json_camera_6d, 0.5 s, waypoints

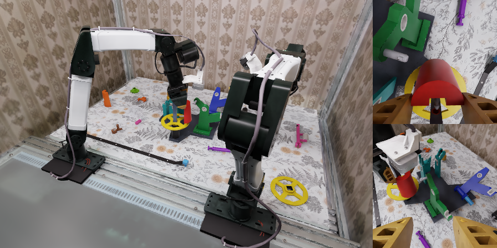R 166 -119 727, -57 -3 82, 77 -38 52, 39. L -11 -81 839, 27 80 54, -4 57 -82, 47. Camera 598, 0 -82 -58
{"right": {"position": [0.166, -0.119, 0.727], "rotation": [-0.292, -0.926, -0.240, 0.767, -0.377, 0.519], "gripper": 0.039}, "left": {"position": [-0.011, -0.081, 0.839], "rotation": [0.961, -0.203, -0.186, -0.040, 0.565, -0.824], "gripper": 0.047}}

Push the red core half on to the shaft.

{"right": {"position": [0.166, -0.118, 0.727], "rotation": [-0.292, -0.926, -0.239, 0.767, -0.376, 0.520], "gripper": 0.040}, "left": {"position": [-0.016, -0.073, 0.845], "rotation": [0.961, -0.203, -0.186, -0.040, 0.565, -0.824], "gripper": 0.002}}
